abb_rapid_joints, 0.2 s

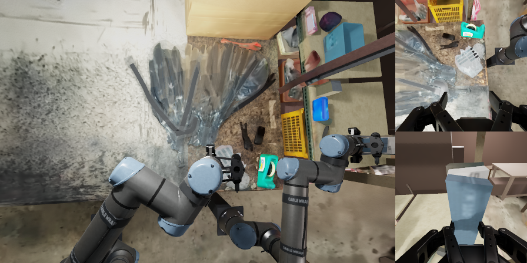R joints -97 -87 -96 -75 31 75, 446 -774 457, 0 -87 -50, -100 0 0, 50. L joints -124 -100 -62 -99 77 54, 380 -141 457, 0 -26 -96, -100 0 0, 87. Camera 450 22 1197, 7 -15 -99, -1 -99 15
T_ROB_R: MoveAbsJ [-97.3,-87.2,-95.6,-74.8,30.9,75.1], vmax, fine, tool0;
T_ROB_R: g_MoveTo 50.3;
T_ROB_L: MoveAbsJ [-124.2,-100.5,-61.7,-99.1,77.4,54.5], vmax, fine, tool0;
T_ROB_L: g_MoveTo 86.8;

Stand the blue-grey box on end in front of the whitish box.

T_ROB_R: MoveAbsJ [-97.5,-87.3,-95.5,-74.9,31.3,75.1], vmax, fine, tool0;
T_ROB_R: g_MoveTo 87.2;
T_ROB_L: g_MoveTo 87.2;
